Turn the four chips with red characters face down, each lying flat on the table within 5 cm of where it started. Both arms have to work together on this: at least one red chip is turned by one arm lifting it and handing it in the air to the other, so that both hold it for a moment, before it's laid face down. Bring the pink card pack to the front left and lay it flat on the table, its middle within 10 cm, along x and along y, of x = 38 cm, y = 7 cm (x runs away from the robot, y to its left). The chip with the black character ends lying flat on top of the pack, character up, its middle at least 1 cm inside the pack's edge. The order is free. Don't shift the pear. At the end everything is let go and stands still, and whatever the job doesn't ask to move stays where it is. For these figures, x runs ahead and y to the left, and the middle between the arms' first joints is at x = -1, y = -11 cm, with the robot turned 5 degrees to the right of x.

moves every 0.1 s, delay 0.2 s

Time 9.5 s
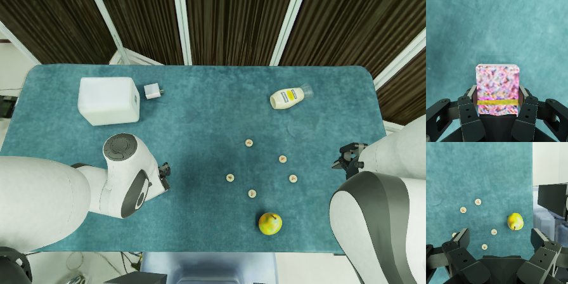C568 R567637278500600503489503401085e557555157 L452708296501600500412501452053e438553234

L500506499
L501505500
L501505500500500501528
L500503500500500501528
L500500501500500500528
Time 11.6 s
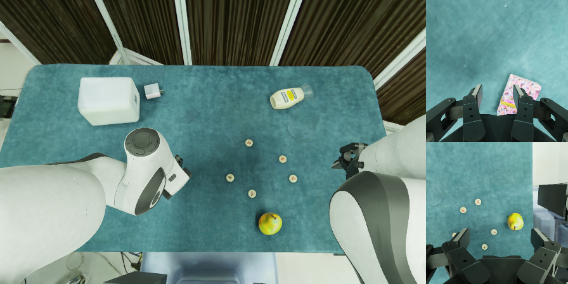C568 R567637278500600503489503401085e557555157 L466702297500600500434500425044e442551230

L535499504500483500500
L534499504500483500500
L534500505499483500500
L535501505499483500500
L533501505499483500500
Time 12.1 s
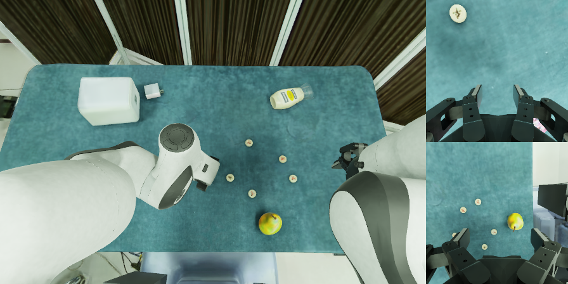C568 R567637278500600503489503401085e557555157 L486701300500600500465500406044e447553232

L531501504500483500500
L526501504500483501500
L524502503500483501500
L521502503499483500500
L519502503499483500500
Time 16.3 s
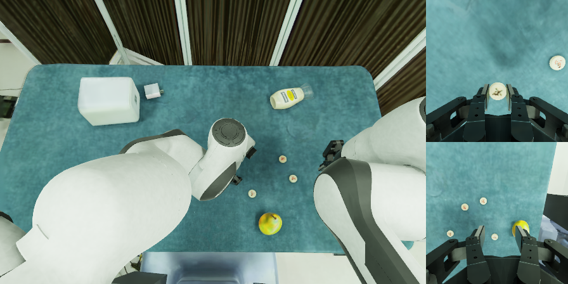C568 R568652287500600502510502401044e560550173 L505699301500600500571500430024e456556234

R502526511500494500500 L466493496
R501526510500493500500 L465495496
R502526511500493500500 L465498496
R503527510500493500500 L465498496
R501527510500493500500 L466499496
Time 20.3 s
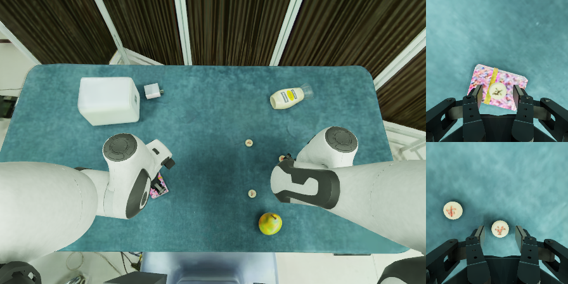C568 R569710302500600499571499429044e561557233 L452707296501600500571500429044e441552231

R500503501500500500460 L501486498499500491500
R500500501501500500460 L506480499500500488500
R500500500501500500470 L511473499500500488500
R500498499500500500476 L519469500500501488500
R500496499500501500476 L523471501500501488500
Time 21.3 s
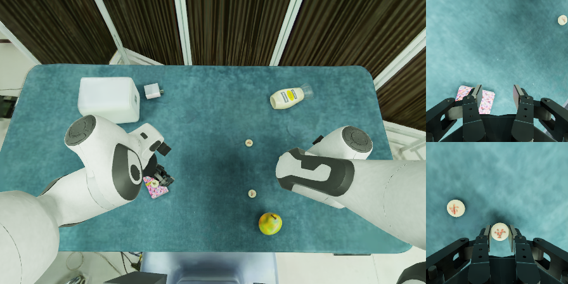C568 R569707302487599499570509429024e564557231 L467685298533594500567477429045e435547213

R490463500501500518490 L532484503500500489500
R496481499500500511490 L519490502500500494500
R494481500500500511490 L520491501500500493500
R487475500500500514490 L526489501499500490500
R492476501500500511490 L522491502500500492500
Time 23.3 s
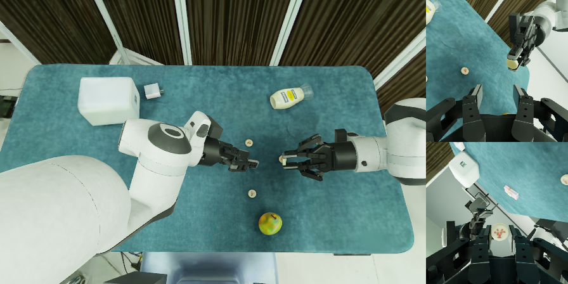C568 R550664303403525500517568429024e580559230 L527664303588547500533437429045e445550225

R496494501500500518490 L515497501500500489500
R498498501500500510490 L513498500500500488500
L512498500500500489500
L507499501500500494500
R499498499 L506499501500500494500
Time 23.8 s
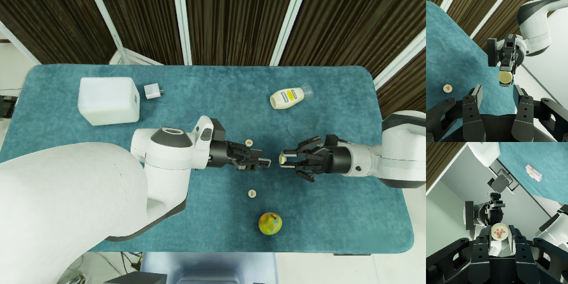C568 R548662303400498501498571429024e588567238 L536663303596528500520432430045e449553232

R499502498 L507497500500500491500
R500502499 L505500499500500493500
L504501500500500493500
L506495501500500490500
L508499500500501488500
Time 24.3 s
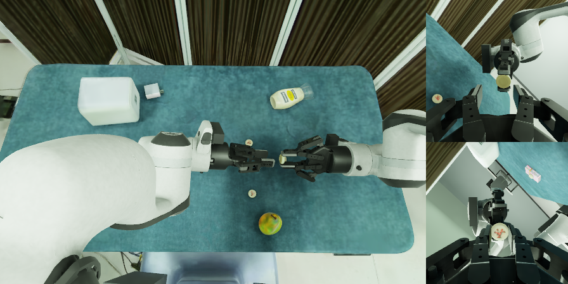C568 R548662303400500500499571429024e587566238 L539663303599516500511430430045e452557238

L507503500500501489500
L505498500500500494500
L501498500
L500498499
L500498498
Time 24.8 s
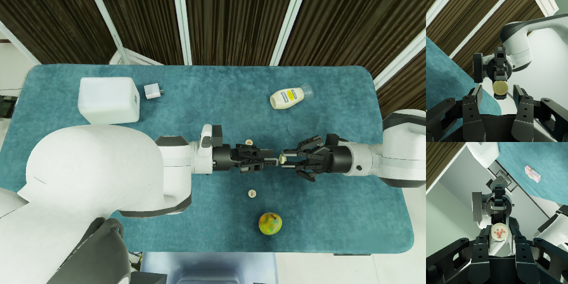C568 R548662303400500500500571429024e587566238 L542662304600500500500429429045e454561245

hold
hold
hold
hold
hold
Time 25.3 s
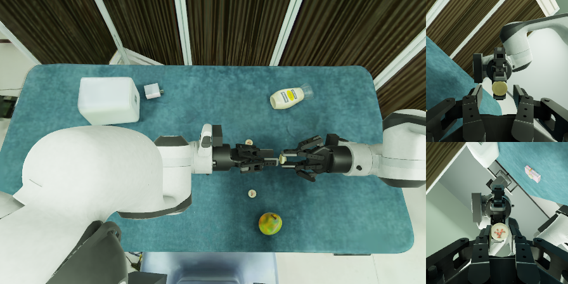C568 R548662303400500500500571429024e587566238 L542662304600500500500429430045e454560244

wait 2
L504500499
L507500497
L507500498
L506500500
L506500501
L505500500
L505501500
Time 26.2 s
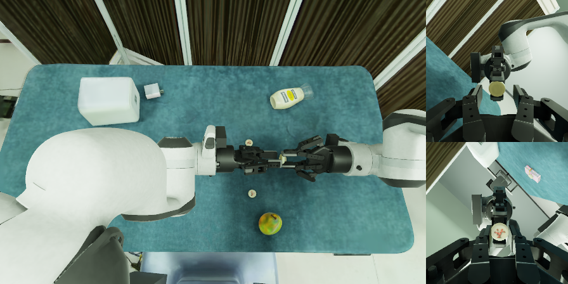C568 R548662303400500500500571429024e587566238 L544662302600500500500429430045e454560244

L504501502
L504501502500500499460
L503501501500500499460
L501501501500500500460
L501500501501500500467
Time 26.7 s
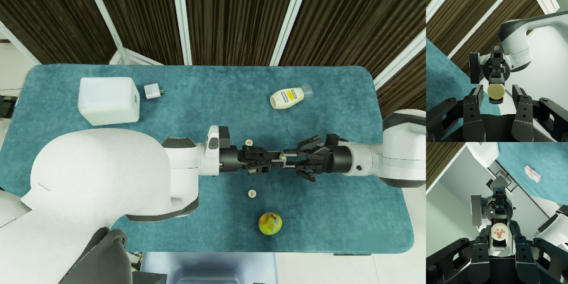C568 R548662303400500500500571429024e587566238 L546662302600500500500429430033e455560244

L501499500501500499476
L501500500500500499476
L501500500500500499476
hold
hold
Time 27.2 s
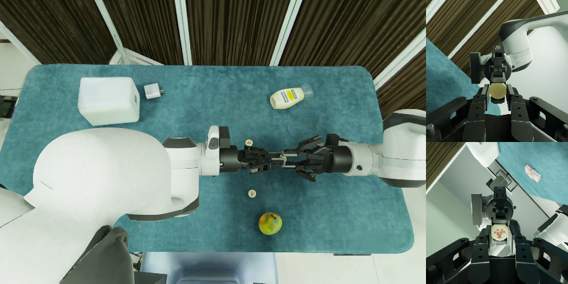C568 R548662303400500500500571429024e587566238 L546662302600500500500429430024e455561244

hold
R499500500500500500520
R499500500500500500520
R501500500500500500520 L499499500
R504499500500500500512 L496502501
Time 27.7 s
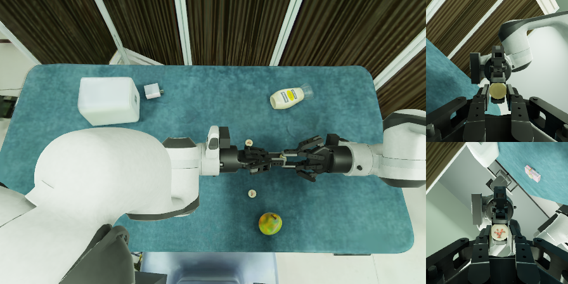C568 R548662303400500500500571429028e587566238 L546662302600499500499429429024e455561244

R514498500 L495505501500500509490
R521498499 L497508500500500517490
R531498498 L509511500500500521490
R536499498 L520516498499500520490
R538498499 L526526500499500520490
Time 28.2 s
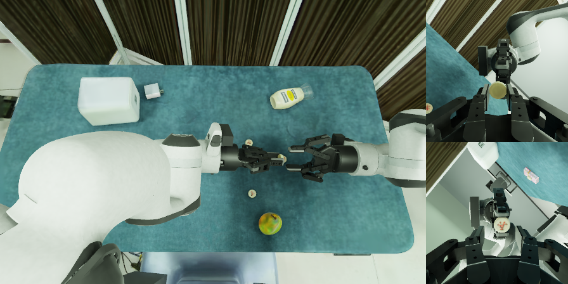C568 R554662303400501501500571429044e589567238 L546664303599514500510430429024e455559241

R537498499 L526526503500500520490
R536498498 L524525503500499520490
R536498498 L523528502500499520490
R537498498 L522530502500500520490
R537498498 L520530503499500520490
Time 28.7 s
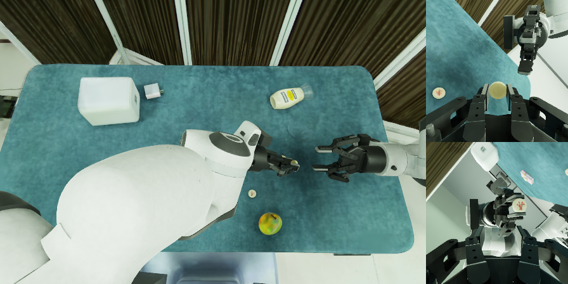C568 R572663303400501501500571429044e597572239 L559676302587548500534438429024e463560237

R534498498 L516530504499499520490
R532498498 L513530503500499520490
R529498498 L509528503500500520490
R526498498 L507526503500500520490
R523498498 L503522504500499520490
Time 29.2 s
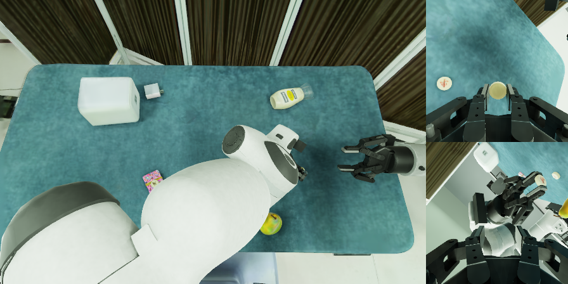C568 R590663303400500501500571429044e604578239 L569691302565576499553454429024e476567239

R521498498 L502520503501499520490
R518498498 L500518503501500520490
R516498498 L499516504500500520490
R514498497 L498513505500499520490
R514498497 L499511504501499520490
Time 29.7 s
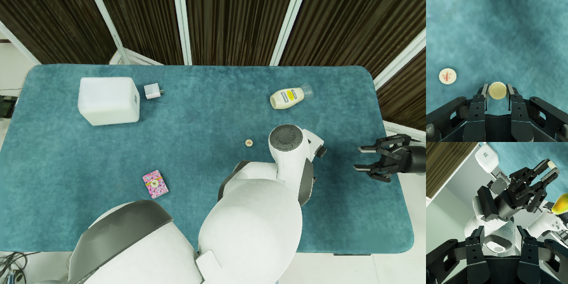C568 R600663304400500501500571429044e609583240 L571703301535594499565475429024e488575234

R513498497 L499510503501499520490
R511498498 L498509503501499519490
R506499498 L498504505501500512490
R506499498 L500503504501500504490
R507498497 L498504503
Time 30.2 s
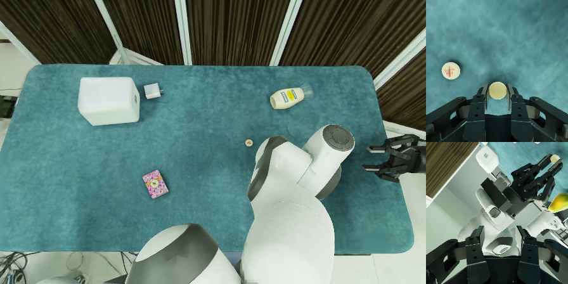C568 R605663303400500501500571429044e611586240 L570709301502600499570498429024e498584229

R507498497 L498504503
R507498497 L500505502
R507498497 L500505502
R505498498 L500505503500499500520
R503498497 L500503503500499500520
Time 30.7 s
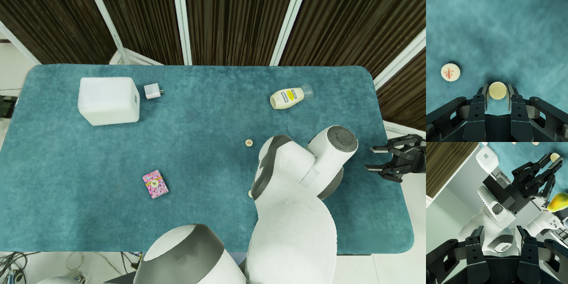C568 R608663303400500501500571429044e612587240 L570711302500600499570500429024e500586229

R501498497 L500501502501500500520
R501498497 L500500501501500500513
R501498497 L500499502501500500505
R501498497 L498499501
R501499498
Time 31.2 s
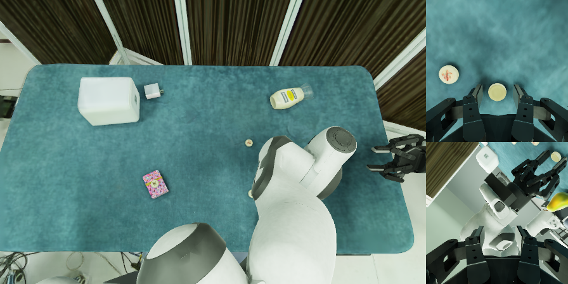C568 R609663303400500501500571429044e613588240 L570712302500600500570500429044e500587230

R501499499
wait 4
L500494500
L500488500
L499487502
L498491504
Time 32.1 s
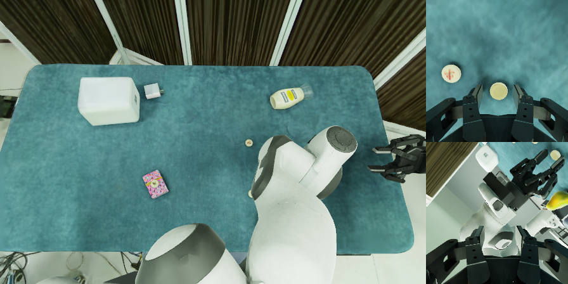C568 R609662303400500500500571429044e613588239 L570709302500600500570500429044e500586230

L495493512
L493490517
L492490520
L493493517
L495498513
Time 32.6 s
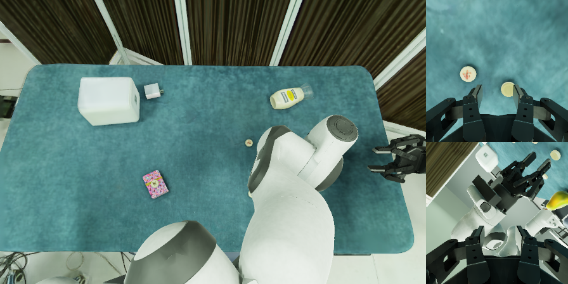C568 R609662303400500500500571429044e613588239 L568705308500600501571501429044e498584231

L496500513
L496501513
L496502512
L499501506
L500502505
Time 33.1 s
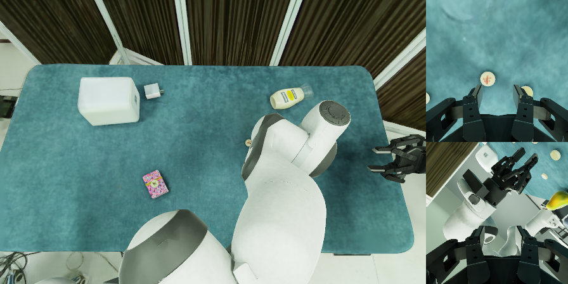C568 R609662303400500500500571429044e613588239 L564703315500600500571501429044e497585234

L500502505
L499503506
L499503505
L499503505
L499504506
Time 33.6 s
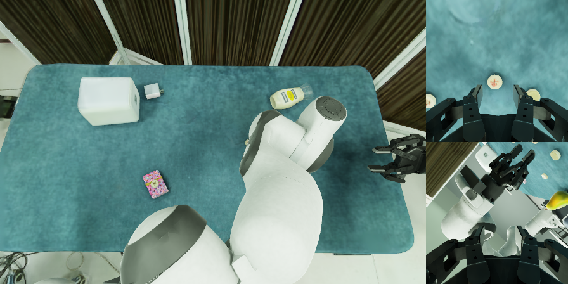C568 R609662303400500500500571429044e613588239 L563704318499600500571501429044e497586236

L499505506
L501504503
L502502501
hold
hold
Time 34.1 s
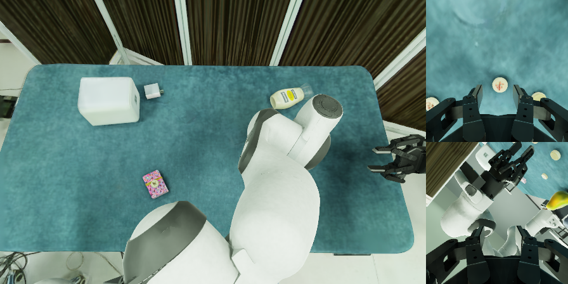C568 R609662303400500500500571429044e613588239 L562705320499600500571501429044e497587237

hold
hold
hold
hold
hold
hold
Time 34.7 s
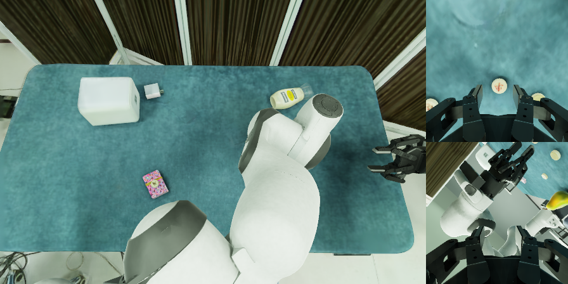C568 R609662303400500500500571429044e613588239 L563705320500600500570500429044e497588238

L500506499
L501511498
L501514498
L501511499
L500507500
L500506501
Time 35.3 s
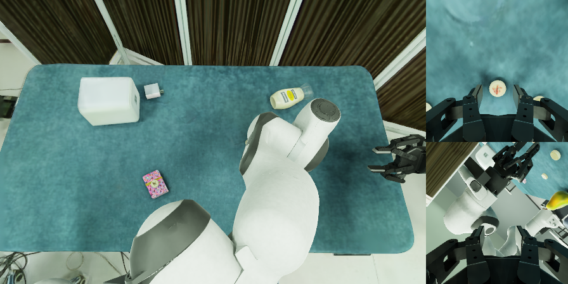C568 R609662303400500500500571429044e613588239 L563710319499600500570500429044e498590238

L501505501500500499460
L501503500500500499460
L500500500500500500460
L500500499500500500468
R493500502 L501499499500500500476
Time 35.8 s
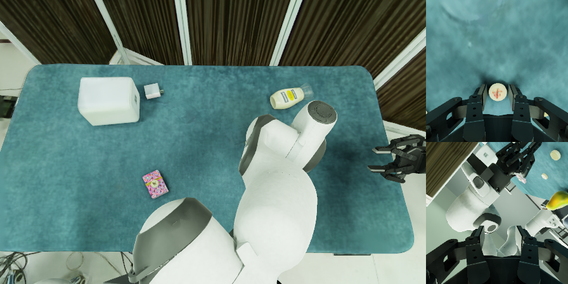C568 R609662303400500500500571429044e613588240 L563712319500600500571500429028e498591239

R486500505 L500497500500500500476
R474500509 L500490500500500493476
R468500512 L500485499500500485490
R466500511 L496474499500500481490
R467501511 L494468499500500483490
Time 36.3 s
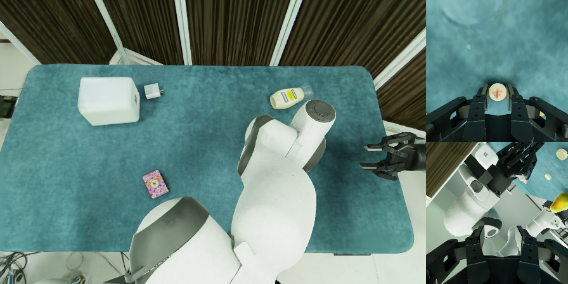C568 R602662305400500500500570429044e610585240 L564709319507600500570495429024e496588239

R481500506 L498477498500500490490
R481500507 L496479497500500490490
R476499509 L495476498500500486490
R478500507 L494478499500500488490
R476501508 L490475499500501489490
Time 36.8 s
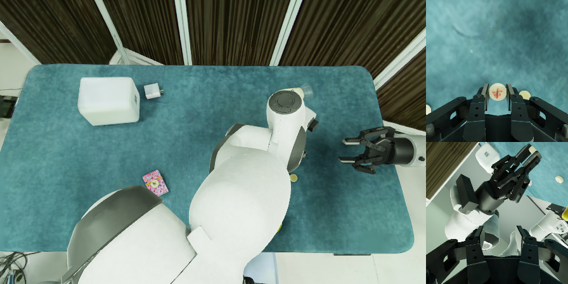C568 R587662310400500500500571429044e604580242 L563695319535594500566475430024e483575240

R477499509 L494475498501500486490
R481500506 L494480497501500489490
R479501507 L487480498500500489490
R479499508 L492479498499500486490
R474500508 L488475499500500482490
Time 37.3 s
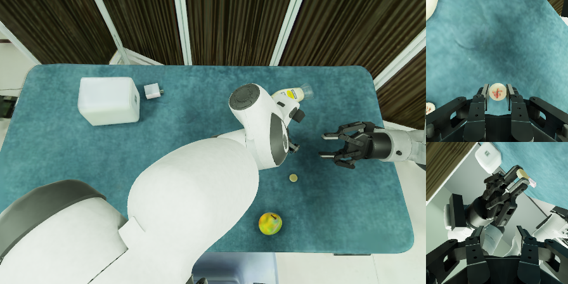C568 R575662313400500500501571429044e599577243 L558683320553585500560462429024e471565240

R473500508 L485476498500501482490
R480500507 L489482498500500482490
R484499506 L490485498500500482490
R485500505 L490486498501500482490
R484500505 L491486498501500482490
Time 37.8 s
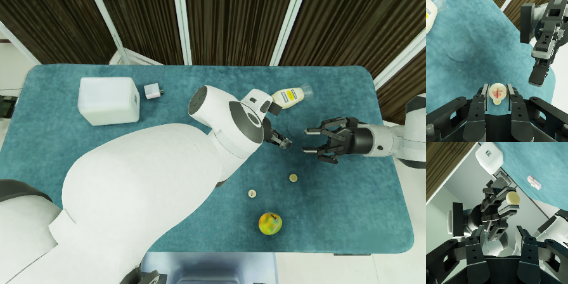C568 R564662317400500500500571429044e595575244 L553673320576565500546446430024e462561240

R487500504 L492489498500500483490
R489499503 L493490498500500483490
R491499503 L493491499500500482490
R491499503 L493494499500500484490
R494500502 L496498499500500490490
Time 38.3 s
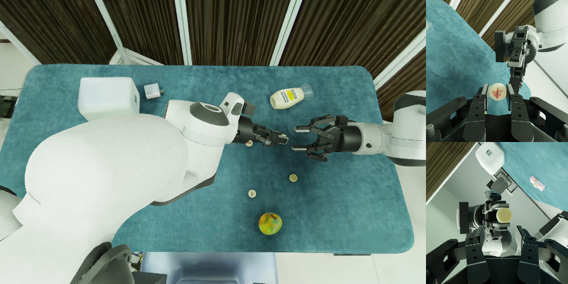C568 R557662318400500500500571429044e593574244 L549666320593537500526434430024e456560243

R495500502 L497497499500500490490
R495500502 L498494499500500485490
R493499502 L494495500500500482490
R492499502 L492497500500500482490
R495499502 L498497498500500490490
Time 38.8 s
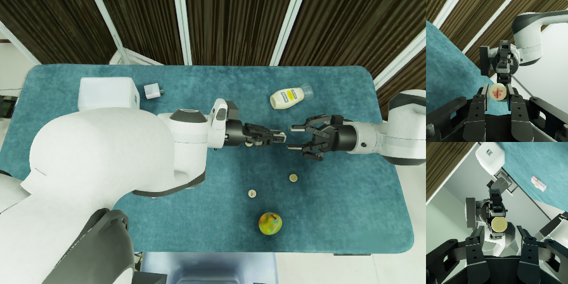C568 R553662319400500500500571429044e592574244 L547663320600509500506429430024e454563249

R499500501
L502499499
L501498499
hold
hold
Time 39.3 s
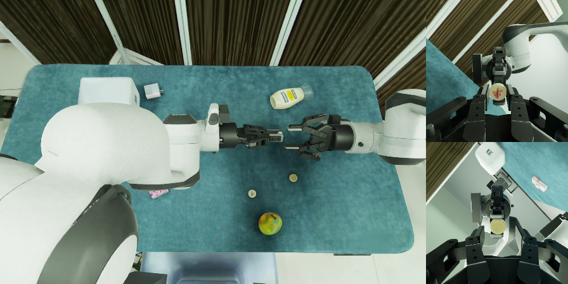C568 R552662319400500500500571429044e591573244 L546662320600500500500429430024e454566253

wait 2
R496500502
R494501503
R493501503
R494501502
R495501501
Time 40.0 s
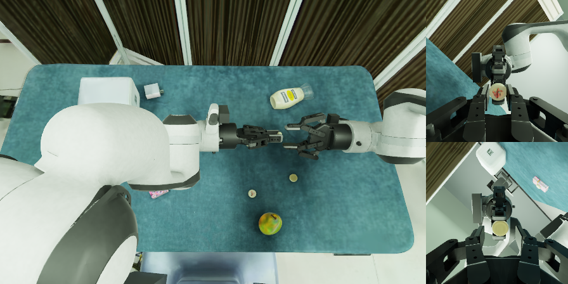C568 R550662320400500500500571429044e591573244 L546662319600500500500429430024e454566253

R494501500
R494500500
R496500500500500500460
R499500500500500500460
R500500500500500500460
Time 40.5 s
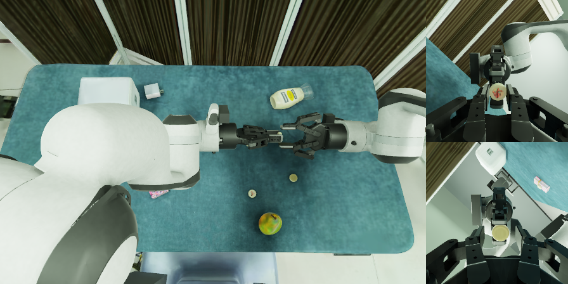C568 R548662320400500500500571429040e590573245 L546662319600500500500429430024e454566253

R500500500500500500470
R500500500500500500476
R500500500500500500476
R500500500500500500476
hold
L500501500500501500520
L500501500500501500520
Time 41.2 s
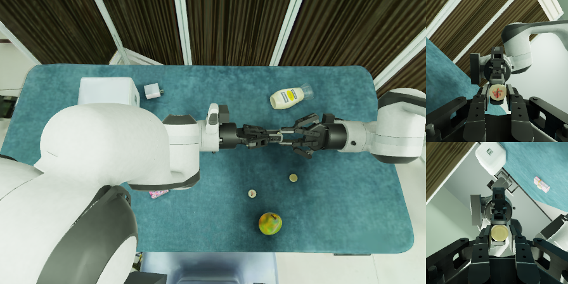C568 R548663320400500500500571429024e590573245 L546662319600500500500429430024e453566253

R501499501 L498500500500500500520
R503500500 L496499502500499500513
R505501499499500492490 L491499502501499500505
R507502499500500484490 L488498501
R509503499500500479490 L479498500
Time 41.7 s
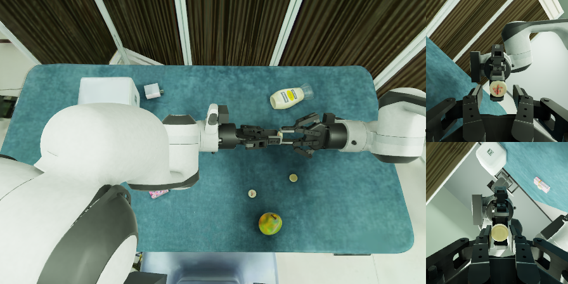C568 R549663320400501500501570429024e589572244 L545662319600501500500429430044e453566253

R510507497499500480490 L472498500
R514521497499500481490 L468498501
R515526497500500481490 L469498500
R512529498500499480490 L471499500
R509530498500499480490 L470499500
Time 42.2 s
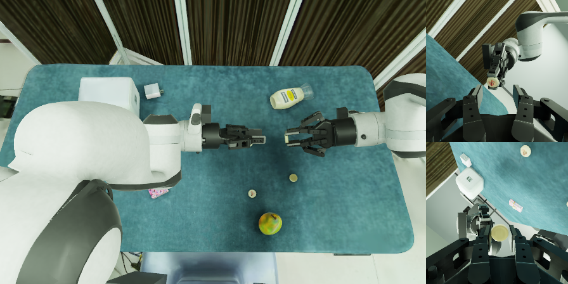C568 R555668320407536501525566429024e582564238 L533662319600501500501429430044e449565252

R507533498500500481490 L472498500
R507534498500500481490 L475498500
R506533497499500480490 L479498500
R504531499499500480490 L480499500
R502529498500500481490 L482498500
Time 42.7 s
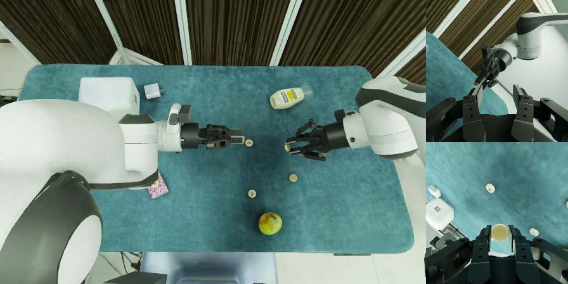C568 R560686320427569500548551429024e576562237 L518662319600501500501429430044e444563252

R503528498500500481490 L484498500
R504524498500500480490 L487498500
R503520499500500480490 L488499500
R502517498500500480490 L489499500
R503516498499500480490 L489499501
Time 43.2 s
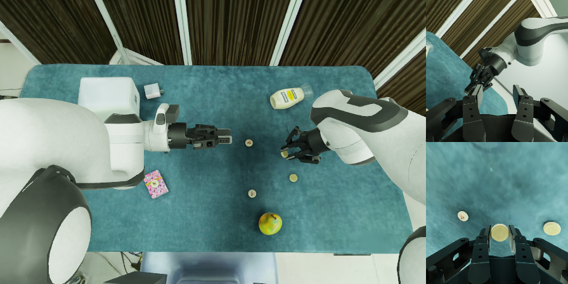C568 R561699320453588500562534429024e569561238 L511662319600501500500429430044e441563252

R504515498499500480490 L491498501
R503513499500500480490 L492498501
R503512500500500480490 L492499500
R503511500500500481490 L492499500
R503506500500500488490 L494499500
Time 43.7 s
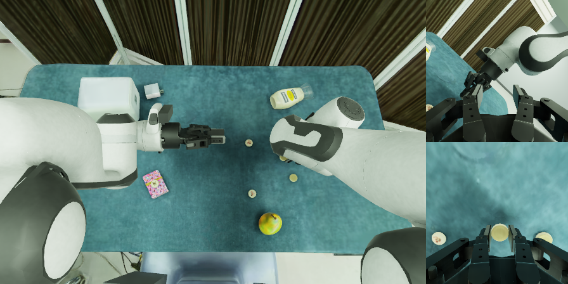C568 R562707320490599500570507429024e560561240 L507662319600501500500429429044e440563252

R503506500500500496490 L498498501
R505506500
R503505501
R498506501
R498506501
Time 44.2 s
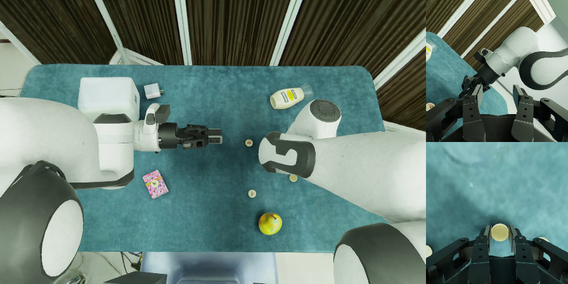C568 R563710319500600500570500429024e555563242 L505662319600500500500429429044e439563252

R500506500500499500520
R500504501500499500520
R500502501500500500520
R500502501500500500512
hold
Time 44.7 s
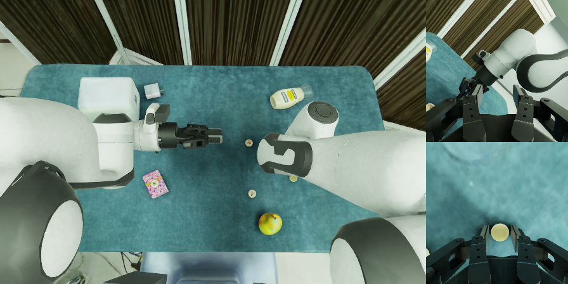C568 R563711319500600500570500429037e555564243 L505662319600500500500429429044e439563252

hold
hold
hold
R500494500
R500488500
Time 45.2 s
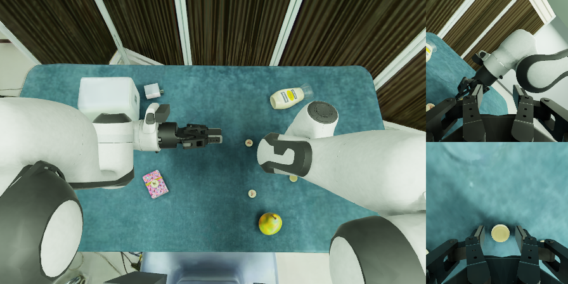C568 R563712320500600500571500429044e555564243 L505662320600500500500429429044e439563252

R496486501
R493489501
R484492506
R477490511
R473490514
R474492513
